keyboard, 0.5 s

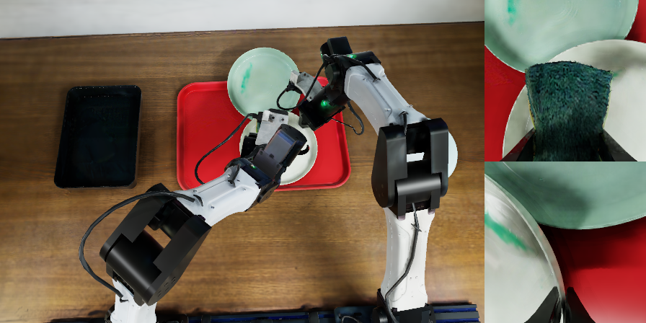R 143 867 437, -35 94 0, 72 26 64, 5. L 45 834 380, 3 68 73, 98 11 -13, 35. Camera 901, -1 93 36, 100 1 0

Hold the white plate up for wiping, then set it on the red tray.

R> x5 L> a66 r42 w78 k6 e9 l1 x7
